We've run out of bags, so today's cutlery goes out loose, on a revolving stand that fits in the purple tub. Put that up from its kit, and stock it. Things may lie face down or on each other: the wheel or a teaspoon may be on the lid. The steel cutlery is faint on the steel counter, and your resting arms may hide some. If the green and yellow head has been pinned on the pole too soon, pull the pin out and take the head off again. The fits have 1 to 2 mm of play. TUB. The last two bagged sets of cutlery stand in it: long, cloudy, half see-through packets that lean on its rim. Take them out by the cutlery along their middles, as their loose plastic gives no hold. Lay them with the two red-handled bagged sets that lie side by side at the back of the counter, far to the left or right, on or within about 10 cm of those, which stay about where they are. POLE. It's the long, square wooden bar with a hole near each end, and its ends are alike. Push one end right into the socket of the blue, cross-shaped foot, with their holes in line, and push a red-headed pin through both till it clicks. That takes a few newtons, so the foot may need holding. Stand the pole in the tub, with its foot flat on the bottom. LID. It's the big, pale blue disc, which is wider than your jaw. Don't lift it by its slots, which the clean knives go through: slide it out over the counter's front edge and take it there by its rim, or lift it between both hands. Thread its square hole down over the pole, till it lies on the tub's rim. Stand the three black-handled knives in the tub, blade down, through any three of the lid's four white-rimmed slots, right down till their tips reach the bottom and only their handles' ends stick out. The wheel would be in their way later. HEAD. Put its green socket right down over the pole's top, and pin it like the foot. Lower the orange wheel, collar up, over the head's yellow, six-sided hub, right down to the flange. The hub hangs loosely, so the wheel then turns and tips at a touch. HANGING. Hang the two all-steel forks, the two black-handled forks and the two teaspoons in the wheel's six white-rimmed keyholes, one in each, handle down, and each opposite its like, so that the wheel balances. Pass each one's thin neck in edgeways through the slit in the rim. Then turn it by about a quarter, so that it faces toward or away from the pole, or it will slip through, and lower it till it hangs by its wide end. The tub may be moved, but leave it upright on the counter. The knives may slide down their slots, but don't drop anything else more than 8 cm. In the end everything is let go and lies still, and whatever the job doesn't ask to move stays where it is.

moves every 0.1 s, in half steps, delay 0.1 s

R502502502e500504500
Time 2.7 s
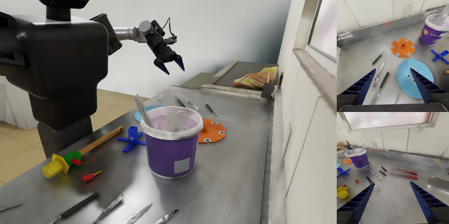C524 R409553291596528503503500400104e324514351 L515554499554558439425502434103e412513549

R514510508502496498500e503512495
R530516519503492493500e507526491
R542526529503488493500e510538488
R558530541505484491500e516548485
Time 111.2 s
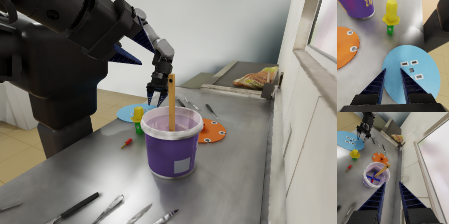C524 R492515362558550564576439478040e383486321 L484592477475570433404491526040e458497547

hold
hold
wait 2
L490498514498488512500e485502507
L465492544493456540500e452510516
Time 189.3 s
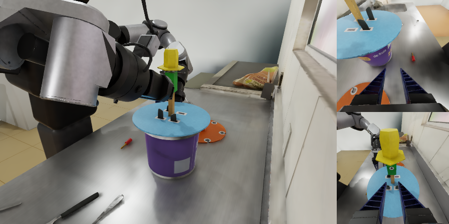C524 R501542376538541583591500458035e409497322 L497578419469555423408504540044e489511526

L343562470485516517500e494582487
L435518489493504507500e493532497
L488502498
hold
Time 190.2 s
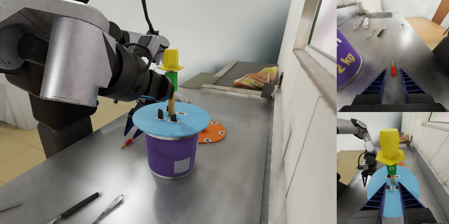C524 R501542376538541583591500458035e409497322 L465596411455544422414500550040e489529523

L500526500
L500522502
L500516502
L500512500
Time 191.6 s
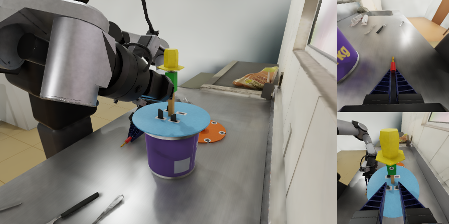C524 R501542376538541583591500458035e409497322 L465601412455544422413499550013e488533522

L499424496
L499456496
L500486498
hold
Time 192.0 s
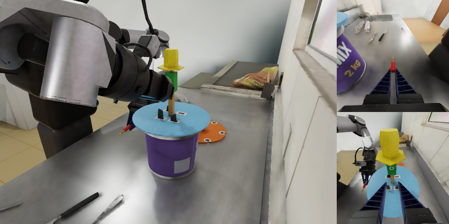C524 R501542376538541583591500458035e410497322 L465588411455543422414500550013e489523524

hold
R506506511508500497500
R510512523513500494500
R511516527517500493500
R511514529517498493500
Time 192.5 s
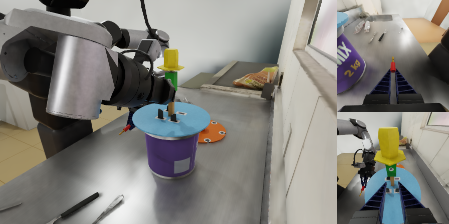C524 R502543379540534585591500458035e410500322 L465588412455543422414500550013e489523524

R507510515510500496500
R508506511510502496500
R509506517511500494500
R507512517510498496500
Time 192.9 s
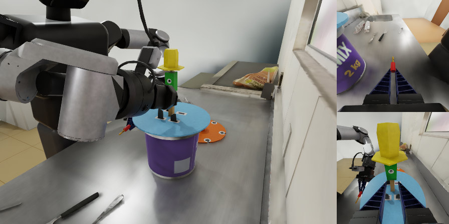C524 R504545383541525588591500458035e411505322 L465588412455543422414500550013e489523525

R505504507506500497500
R503502506506500497500
R503502508506500497500
R506504509506500499500
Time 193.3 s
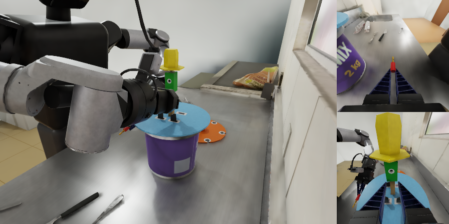C524 R505546385541520589591500459035e413509322 L465588412455543422414500550013e489523525

R506504509506502497500
R505504507506500497500
R504504510506500499500
R503502506
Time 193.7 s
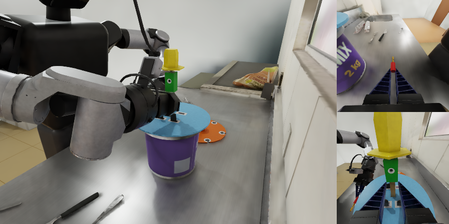C524 R506547387541516590591501458035e413512322 L465588412455543422414500550013e489523525

R500502502502500498465
R500498502500500498465
R500498502500500500480
R500498502500500500487
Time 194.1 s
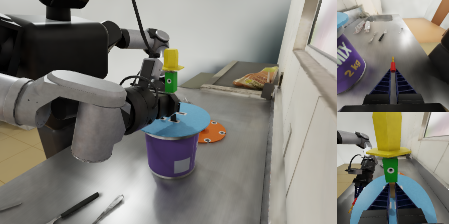C524 R506548387542515590591500458014e414513322 L465588412455543422414500550013e489523525

R500498502500498500487
R500498502500498500487
hold
hold
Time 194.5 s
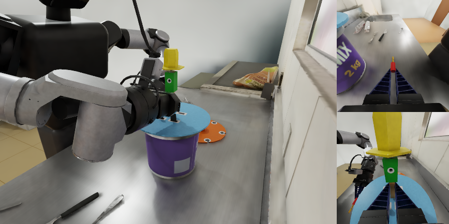C524 R506547387541515590591500458014e414513323 L465588412455543422414500550013e489522525

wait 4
L513490504502502498490e500490502
L544462519501504494490e498464511
L576422532496508489490e493436519
L588386538491510483490e486422523
L577362538487512482490e480420524
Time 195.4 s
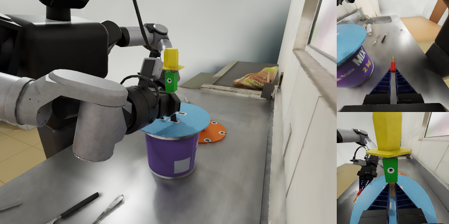C524 R506547387541515590591500458014e414513323 L474576417453544424416505555013e488514527

L554366533485512484490e477432518
L532408521488508490490e484458511
L514464508495504495490e494484503
L504494501
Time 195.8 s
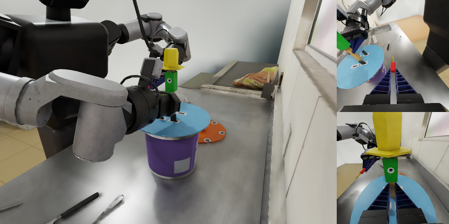C524 R506547387541515590591500459014e414513323 L483553423451542423421517559013e484502531

hold
hold
hold
L540484471490494490490e510510490
L621436402467482471490e538530463
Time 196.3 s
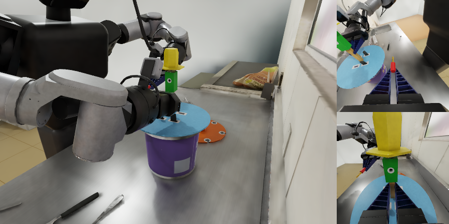C524 R506547387541515590591500459014e414513323 L485552422452542423421519559013e485503529

L675388357450474458490e556538436
L641396385460478468490e547524439
L561450451484490487490e520508472
L512490490
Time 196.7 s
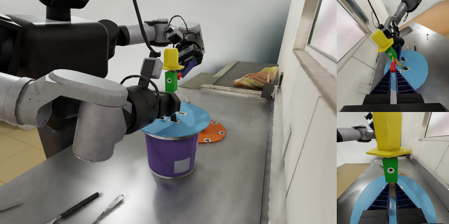C524 R506547387541515590591500459014e414513323 L512535400472528408423550539013e493508520

hold
hold
hold
L497498496
L495498495
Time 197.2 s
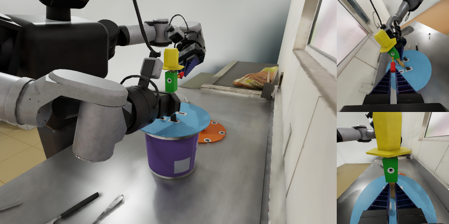C524 R506547387541515590591500459014e414513323 L513534399473527408423551538013e493508520

L493498495498498500490
L495498495
L495500497
L497500494
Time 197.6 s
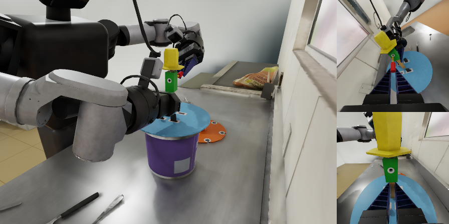C524 R506547387541515590591500459014e414513323 L512534398474526407422551536013e493508520

L497500496
L495500497
L495500495
L497500494
